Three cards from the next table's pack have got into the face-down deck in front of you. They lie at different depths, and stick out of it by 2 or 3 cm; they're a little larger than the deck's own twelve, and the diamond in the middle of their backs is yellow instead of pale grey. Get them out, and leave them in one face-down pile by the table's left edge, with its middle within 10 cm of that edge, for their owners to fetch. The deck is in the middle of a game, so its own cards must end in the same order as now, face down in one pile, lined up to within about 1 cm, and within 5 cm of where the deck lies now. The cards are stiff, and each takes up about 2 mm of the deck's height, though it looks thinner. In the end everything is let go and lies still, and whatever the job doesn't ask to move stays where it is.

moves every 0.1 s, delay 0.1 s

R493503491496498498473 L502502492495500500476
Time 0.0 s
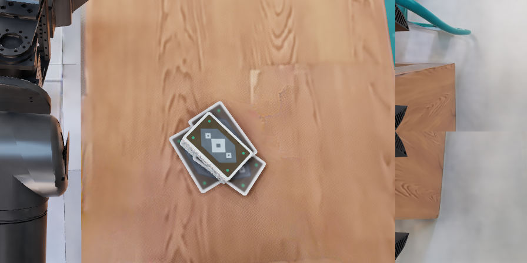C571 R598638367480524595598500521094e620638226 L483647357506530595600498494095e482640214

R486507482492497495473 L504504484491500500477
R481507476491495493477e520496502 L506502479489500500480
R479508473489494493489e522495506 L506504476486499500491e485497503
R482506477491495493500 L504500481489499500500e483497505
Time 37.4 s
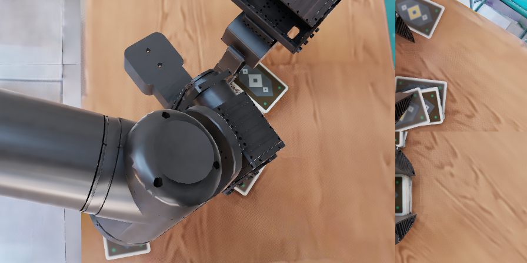C571 R545672321500600500565500576053e604579292 L528671283500600500579500561069e452587269

R498498500 L529502503500490500500
L524502503500491500500
L523501504500490500500
Re498492501 L522501503500492500500
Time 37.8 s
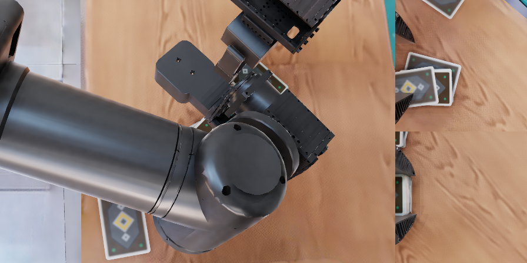C571 R545672321500600500565500576053e604579292 L540672284499600500569500573069e464593274

Re498491501 L518501503500493500500
R501499502 L511501502500495500500
L509501501499496500500
L509501501499496500500
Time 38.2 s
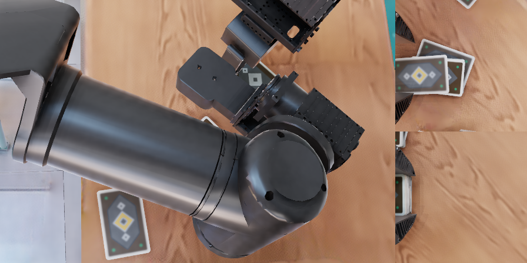C571 R545671321500600500565500576053e604577292 L546672284499600500562500578069e472595276

L509500502500497500500
L508500502500497500500
L507500502500497500500
L507501501500497500500
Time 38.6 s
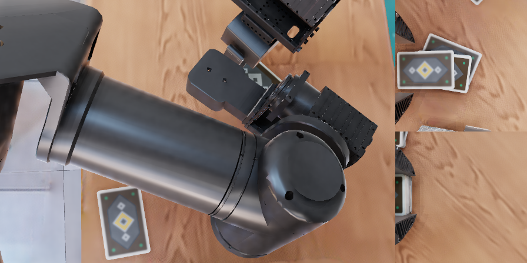C571 R545671321500600500565500576053e604577292 L549672285499600500559500581069e476597277

L507501501500497500500
L504500501
hold
hold
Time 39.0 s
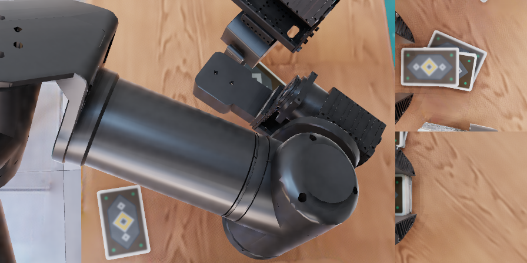C571 R545671321499600500565500576053e604577292 L551673285500600500557500582069e478597277

hold
L500503500
L500506499
L500505500
L499505500
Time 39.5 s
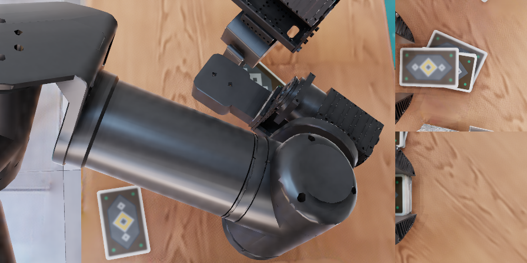C571 R545671321499600500565500576053e604577292 L551674285499600500556500583069e478598277

L499507500
L499506499
L499503500
hold
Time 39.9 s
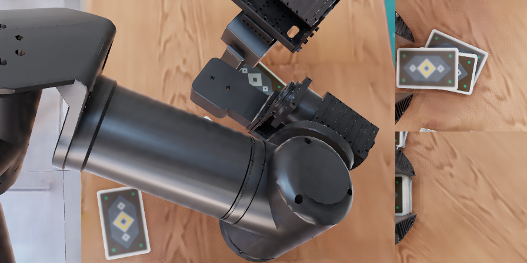C571 R545671321499600500565500576053e604577292 L551676284500600500557500583069e478599276

hold
hold
L500501500500500500480
L500501500500500500480
L500500500500500500485
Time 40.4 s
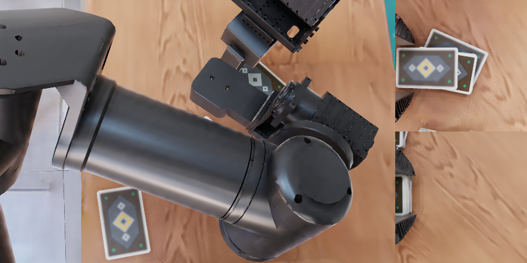C571 R545671321499600500565500576053e604577292 L551676285500600500556500583061e478599276

L500500500500500500494
L500500500500500500494
L500500500500500500494
L500494500500500500504
L500489500
L493488495500504500500
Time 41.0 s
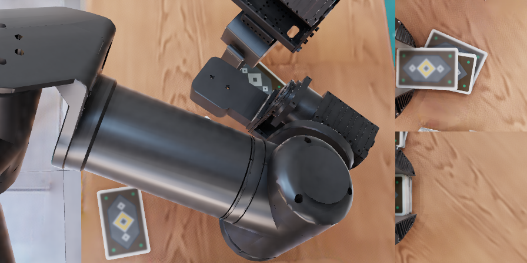C571 R545671321499600500565500576053e604577292 L551674285499600500556500583056e476598276

L486489490500508500500
L476495483500513500500
L472498480500517500500
L482500487499510500500
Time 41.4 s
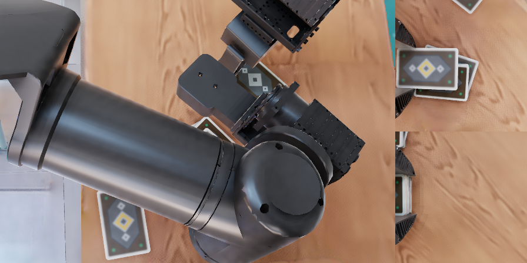C571 R545671321499600500565500576053e604577292 L542672279499600500570500571056e468594275

L483499488500510500500
L476500482500515500500e471481492
L481500487499510500500
R494501487 L481499487500510500500
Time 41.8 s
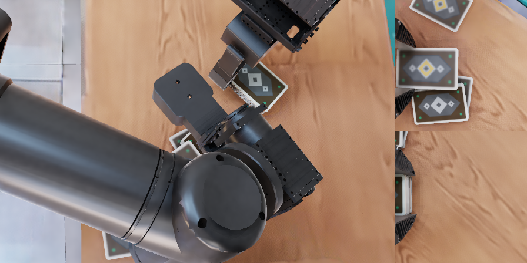C571 R545671321499600500565500576053e604577292 L534672275499600500580501560056e457589272

R488501474e503501500 L475499483500514500500
R493503480e503501500 L481500486499509501500
R496503481 L487500491500507500500
R491501475 L485499489500510500500
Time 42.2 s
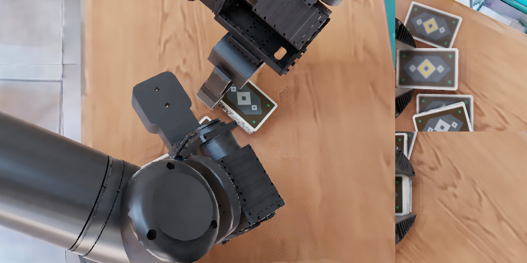C571 R540671314499600501565500576053e604577292 L527672270500600500588500548056e449583269

R487503465 L480500486500511500500e482482490
R493503477 L488499492500507500500
R494504480 L484499490500508501500
R493504480e500515497 L481500487500511500500
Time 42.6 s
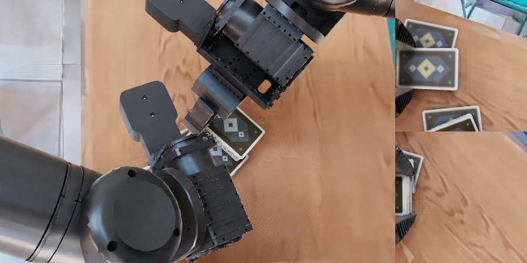C571 R536672304499600500565500576053e605579292 L521673266500600500593500537056e444579266

R493505478e500517496 L481500486500510500500
R494503486 L489499493500505500500
R498503496 L492501494500504500500
R499503500 L492503494500505500500
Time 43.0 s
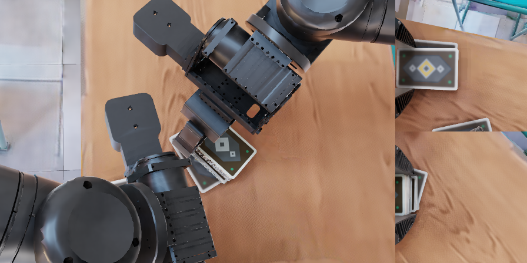C571 R534673298500600500565500576053e605583291 L514673263500600500597500525056e438575260

R499504500 L491503493499505500500
R500504500 L493502495500504500500
R500503500 L495501498
L498503498
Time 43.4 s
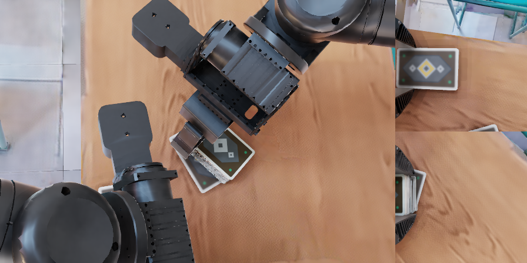C571 R533674298499600500565500576053e605584290 L511674261499600500598501520056e436574258

Re501508498 L500505499
Re501509498 L500507499
L500506500
R502500502 L500503500
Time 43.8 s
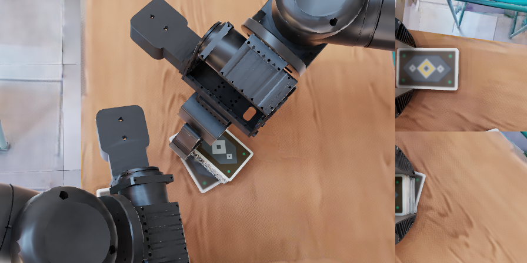C571 R533674297499600500565501576053e605585290 L511676260500600500598500520056e436574258

R502500501
hold
hold
hold
